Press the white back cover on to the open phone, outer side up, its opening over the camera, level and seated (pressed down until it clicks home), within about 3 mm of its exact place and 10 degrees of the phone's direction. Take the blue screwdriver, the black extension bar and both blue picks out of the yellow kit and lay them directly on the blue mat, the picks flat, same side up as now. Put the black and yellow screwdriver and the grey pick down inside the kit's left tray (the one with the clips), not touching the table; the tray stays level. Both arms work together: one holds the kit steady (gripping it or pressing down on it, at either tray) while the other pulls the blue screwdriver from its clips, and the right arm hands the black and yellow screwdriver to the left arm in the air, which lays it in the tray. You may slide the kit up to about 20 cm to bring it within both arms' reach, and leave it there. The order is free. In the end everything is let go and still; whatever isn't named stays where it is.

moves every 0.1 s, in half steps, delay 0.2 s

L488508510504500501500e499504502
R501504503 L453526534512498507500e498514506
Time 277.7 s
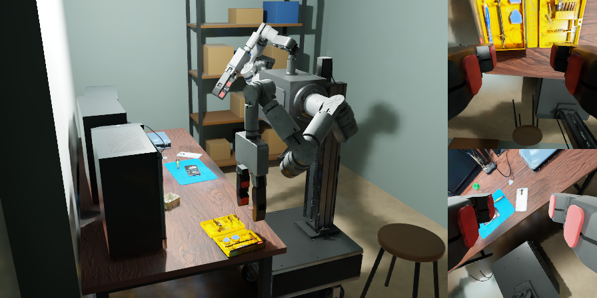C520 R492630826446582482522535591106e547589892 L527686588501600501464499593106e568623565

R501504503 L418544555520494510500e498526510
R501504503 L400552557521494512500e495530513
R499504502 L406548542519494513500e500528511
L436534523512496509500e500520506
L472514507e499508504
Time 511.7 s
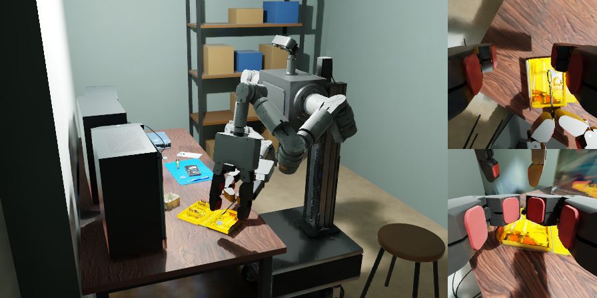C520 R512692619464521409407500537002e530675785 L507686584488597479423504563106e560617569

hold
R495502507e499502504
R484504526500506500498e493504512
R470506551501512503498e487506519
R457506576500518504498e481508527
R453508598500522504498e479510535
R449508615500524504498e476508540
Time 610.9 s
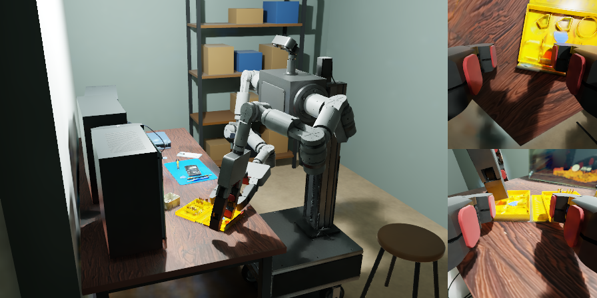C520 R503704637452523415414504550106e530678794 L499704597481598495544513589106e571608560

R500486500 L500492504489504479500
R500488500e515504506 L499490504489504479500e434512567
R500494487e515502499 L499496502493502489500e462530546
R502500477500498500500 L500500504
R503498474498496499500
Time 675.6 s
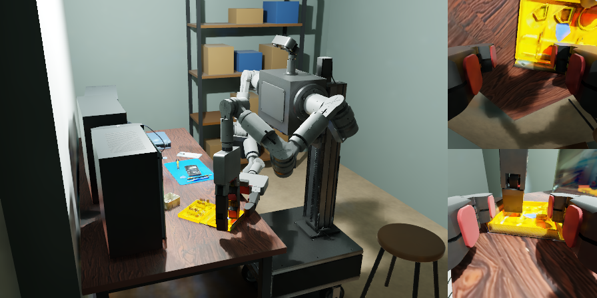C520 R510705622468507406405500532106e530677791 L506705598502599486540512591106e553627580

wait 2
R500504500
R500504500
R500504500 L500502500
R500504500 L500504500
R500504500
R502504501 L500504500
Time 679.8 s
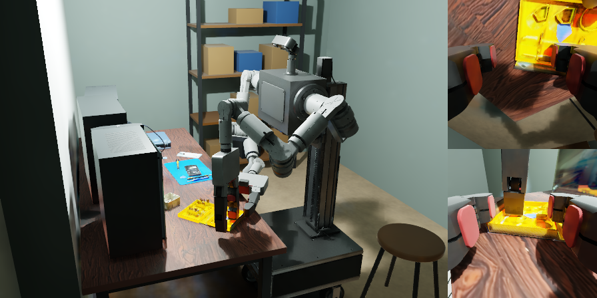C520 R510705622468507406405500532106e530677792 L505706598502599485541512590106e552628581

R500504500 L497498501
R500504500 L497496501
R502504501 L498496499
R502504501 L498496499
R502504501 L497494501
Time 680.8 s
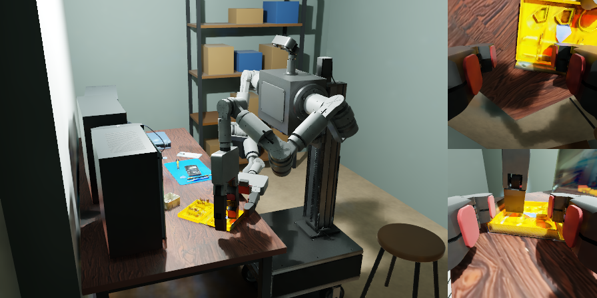C520 R510705622468507406405500532106e530677791 L505705598503599485542512590106e551627582

R502504501
hold
R500504500
R500504500
R502504501
R502504501
R502504501 L498498499
R500504500 L498496499
L498496499
R502504501 L497496501
R502504501 L497494501
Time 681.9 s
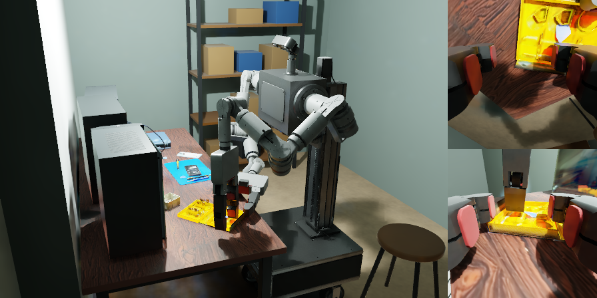C520 R509705622468507406405500533106e530677791 L504704598503599485541512590106e551627582

R502504501 L497494501
R502504501 L497494501
L497494503
R500504500 L495496502
R502504501 L496496500
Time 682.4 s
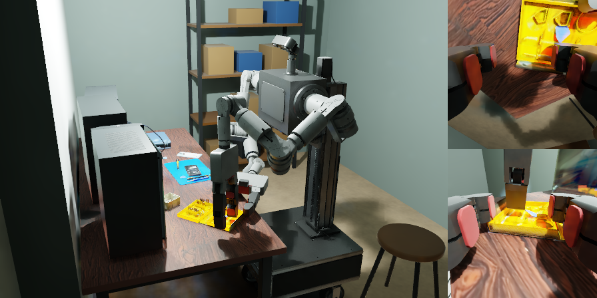C520 R509705622468507406405500533106e530677791 L504703599503599485542512590106e550626582

R502504501 L497496501
R502504501 L497496501
R502504501 L496496500
R500504500 L496496500
L497496503
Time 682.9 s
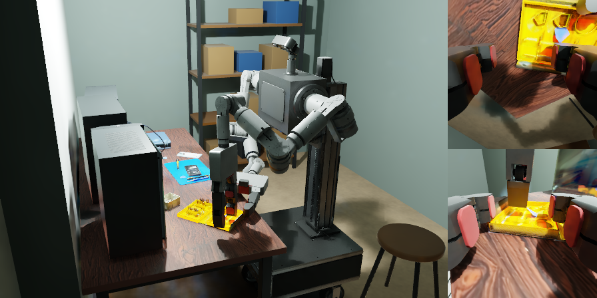C520 R510705622468507406405500533106e530677792 L503702599503599485542512590106e550625583

R502504501 L497496503
R502504501 L497496501
L496498500
R502504501 L495498502
R502504501 L497496503
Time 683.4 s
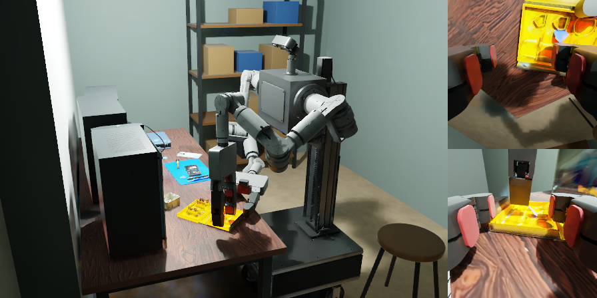C520 R509705622468507406405500532106e530677791 L502701599503599485542512590106e549624584

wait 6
R500504500
R500504500
R502504501 L497500501
R502504501 L496498500
L496498500
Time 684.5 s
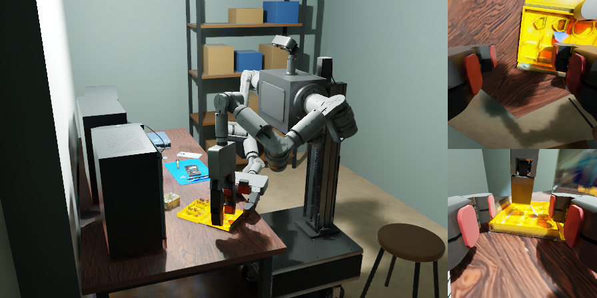C520 R510705622468507406405500532106e530677791 L502700600502599485541513590106e549623584

L497498503
R502504501 L497498503
R502504501 L495498502
R500504500
R500504500
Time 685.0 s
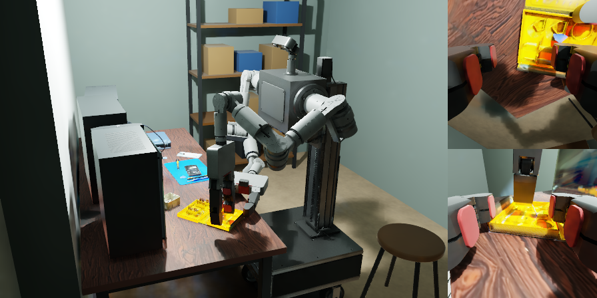C520 R510705622468507406405500532106e530677792 L500700600502599485541512590106e548623585

R502504501 L497500501e497508509
R502504501 Le497510509
L497500501
hold
L497500501
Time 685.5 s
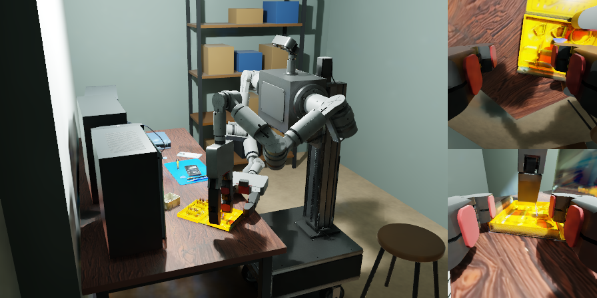C520 R510705622468507406405500532106e530677792 L499699601502599485540513591106e547623586

L496500500
L495498502
L497498503
L497500501
R500504500
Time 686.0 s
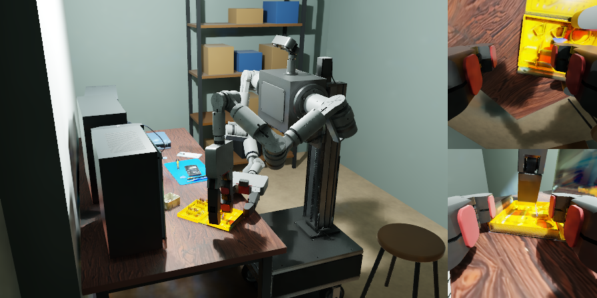C520 R510705622468507406405500532106e530677791 L499699601502599486541512590106e547623586

hold
hold
R502504501
R502504501
R502504501
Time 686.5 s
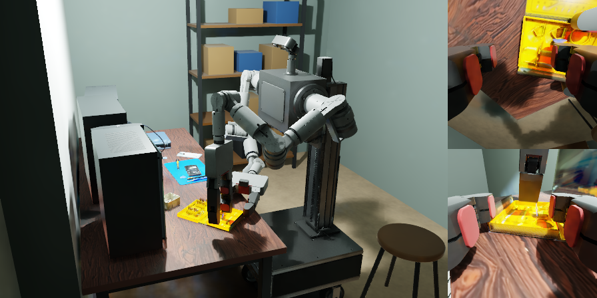C520 R510705622468507406405500532106e530677791 L498699601502599485541513590106e547623587

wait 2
R500504500 L500502500
hold
R502504501
R502504501
L497500501
R502504501
R500504500 L497500501
L497502501
R502504501 L496500500
R502504501
R502504501
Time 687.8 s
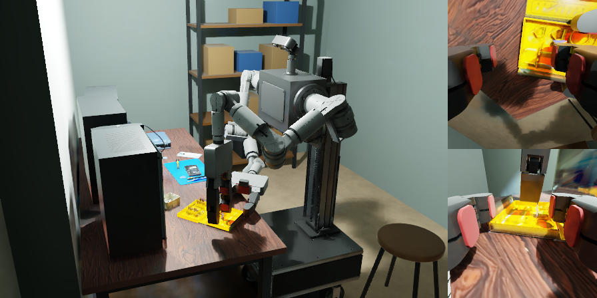C520 R510705622468507406405500532106e530677791 L498699601502599485541512590106e546623587

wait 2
R500504500
hold
R502504501
R502504501
L499500502
L497500501
L497502501
R502504501 L497502503
R502504501 L496500500
R500504500 L496500500
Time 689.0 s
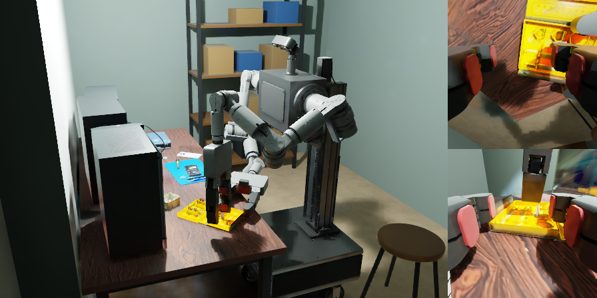C520 R510705622468507406405500532106e530677791 L497699601502599485541512590106e546622588

R502504501
R502504501
R500504500
R500504500
R502504501
R502504501
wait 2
R502502501
R500500500
R500498500
hold
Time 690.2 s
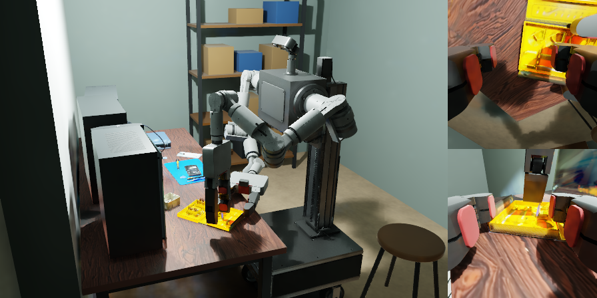C520 R510705622468507406405500532106e530677792 L496699601502599486541512590106e546622588

R500498500
hold
R500496500
R500494500
R500492500
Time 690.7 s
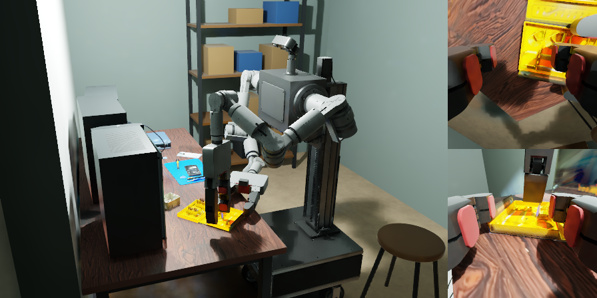C520 R510704622468508406405501532106e531678792 L496699601502599486541512590106e546622588

R500490500
R500490500
R500488500
R500490500
R500492500
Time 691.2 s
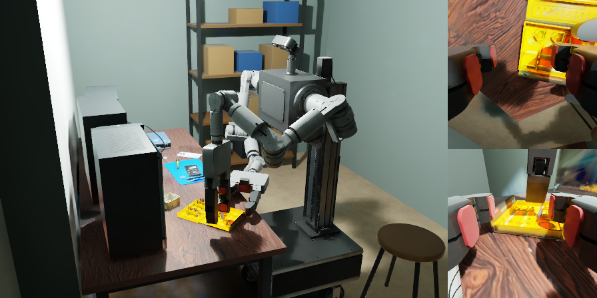C520 R511704622469509405405502532106e531678793 L496699601502599486541512590106e546622588

R498494499
hold
hold
hold
hold
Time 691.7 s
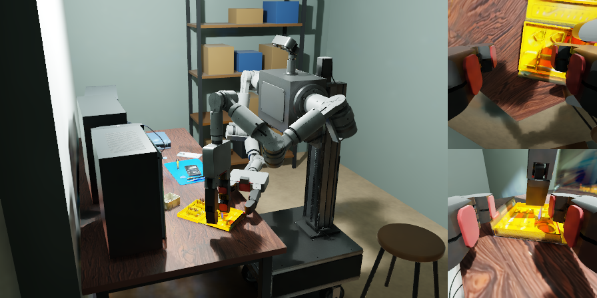C520 R511702622469509406405502532106e532678794 L496699601502599486541512590106e546622588

hold
L500498500
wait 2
L500498500
L500496500
L500494500
L500490500
L500486500e495500507
L500476500e495492509
L500468500
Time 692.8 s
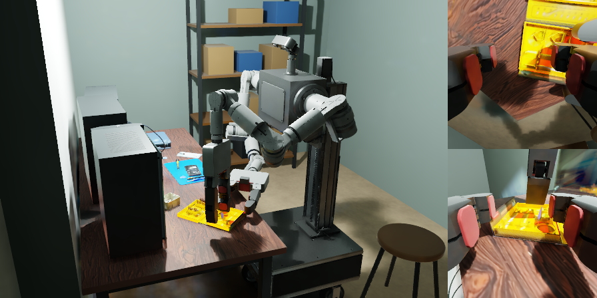C520 R511702622469509406405501532106e532678794 L496698602502599485541512590106e545621588

L503454499
L505444498
L508444496
L510446495
L510462497
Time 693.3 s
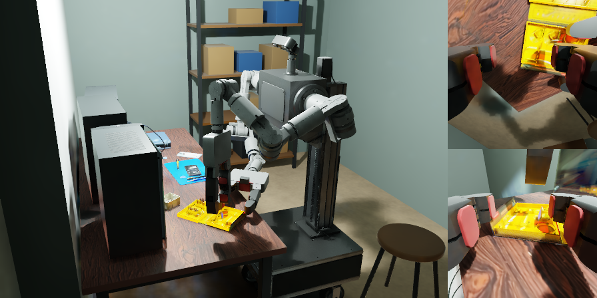C520 R511702622469509406405501532106e532678794 L497687601502599485540513591106e544616590

L505476498
L503488499
L500496500
hold
hold
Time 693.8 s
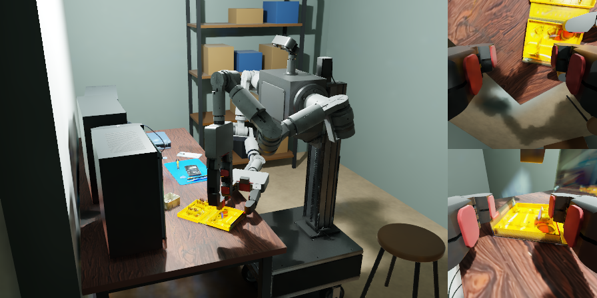C520 R511702622469509406405501532106e532678793 L498680601502599485541513590106e543611590

R491502495
R480502490
R486498493
R488498493
R486500491
R486500493
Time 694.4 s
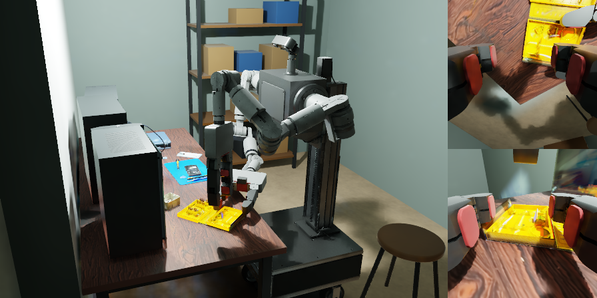C520 R507702621468509406405501532106e530677792 L498680601502599485541513590106e543611590

R486500493
R488500493499502502500
R488500493
R491498495
R491498495
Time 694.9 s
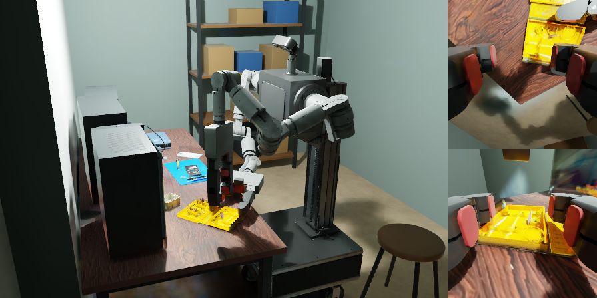C520 R503702619467509406406501533106e528676790 L498680601502599485541513590106e543611590

R491500495
R491500495
R493500495
R493500497
R494500498
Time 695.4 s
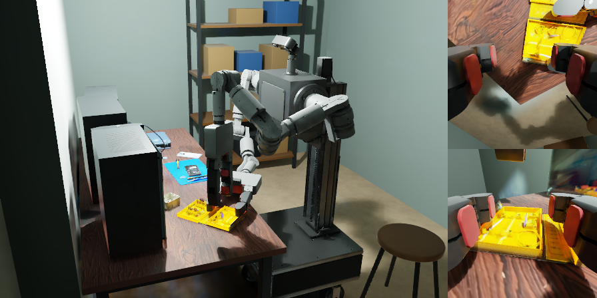C520 R501702618467508406406501533106e526675788 L498680601502599485541513590106e543611590

R495498496
R495500496
R495500496
R496500499e506502500
R496500499e508502501
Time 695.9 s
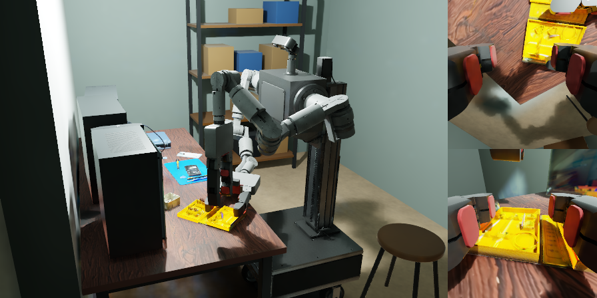C520 R499702617467508406406501533106e525674787 L498680601502599485541513590106e543611590

R499500497
R496500499
R496500499
R495500496
R495500496
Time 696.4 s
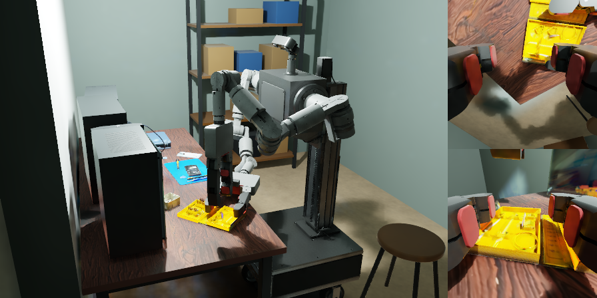C520 R499702617467509406406501533106e526675787 L498680601502599485541513590106e543611590

hold
R500502500
R500504500
hold
hold
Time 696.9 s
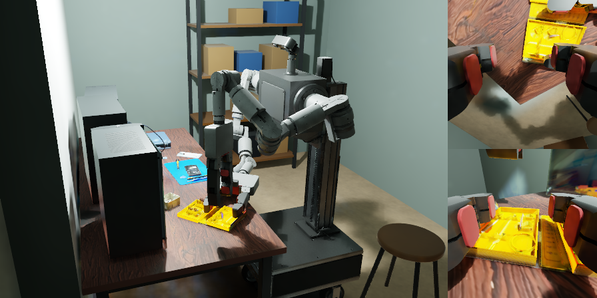C520 R498702616467509406406501533106e525674786 L498680601502599485541513590106e543611590

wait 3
R500502500
R500504500
R500504500
R500504500
hold
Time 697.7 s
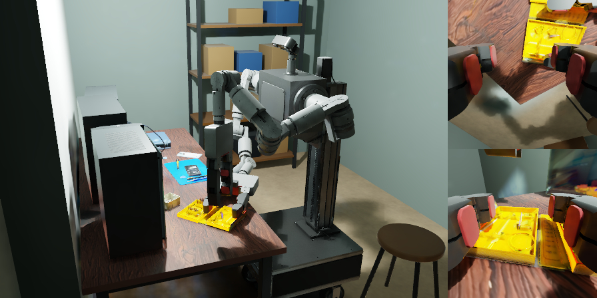C520 R497703616467509406406501533106e525674786 L498680601502599485541513590106e543611590

hold
hold
hold
R502500501
R503502503
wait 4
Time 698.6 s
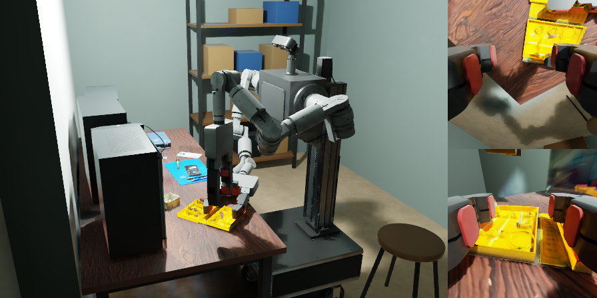C520 R497704616467509406406501533106e525674786 L498680601502599485541513590106e543611590

hold
R500500500502500501460
R500500500502500501460
R501500498500500500460
R500500500500500500460
R502500501500500500489
R500498500500500500489
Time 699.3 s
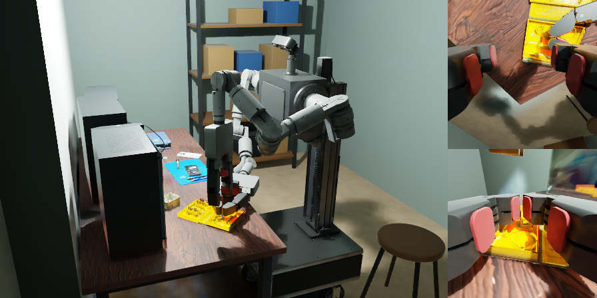C520 R498704616467509406406501533018e525674786 L498680601502599485541513590106e543611590

hold
hold
hold
R500496500
R500492500
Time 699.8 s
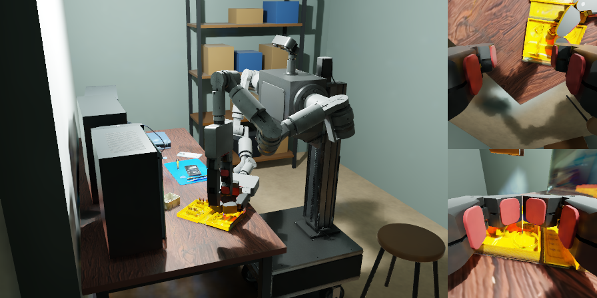C520 R499704616467509406405500533001e525674786 L498680601502599485541513590106e543611590

R500488500
R500482500
R500476500
R500476500
R500480500
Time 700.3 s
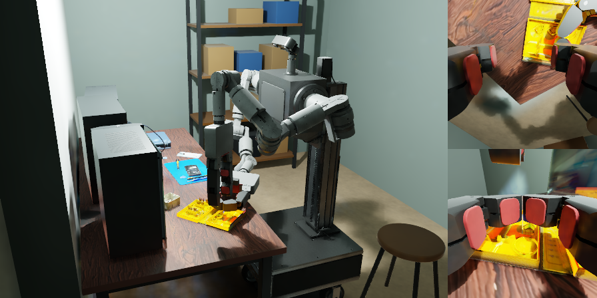C520 R499701616468509406405500533001e526675787 L498680601502599485541513590106e543611590

R500482500
R500490500
hold
hold
hold
